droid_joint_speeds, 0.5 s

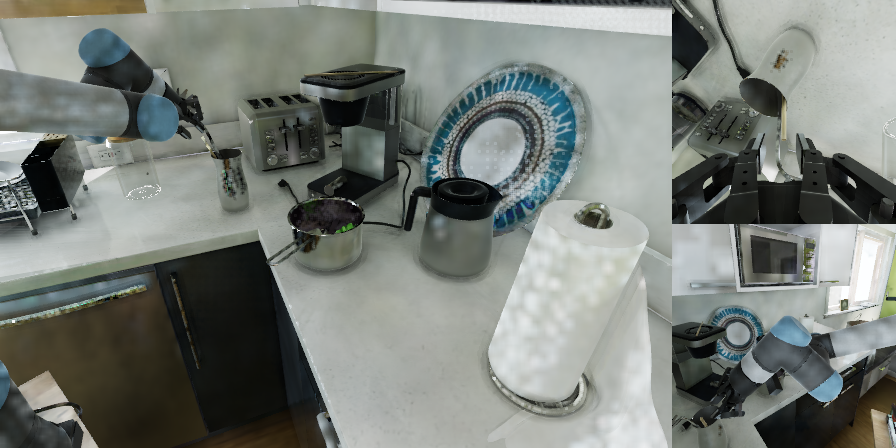R joints -139 -87 107 -153 -84 140, 368 536 245, 43 52 -73, -90 22 -38, 30. Camera 354 -481 540, 30 80 -52, 93 -37 -2

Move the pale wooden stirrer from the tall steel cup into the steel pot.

[0.03, 0.20, -0.05, -0.15, -0.02, 0.02, 0.65]
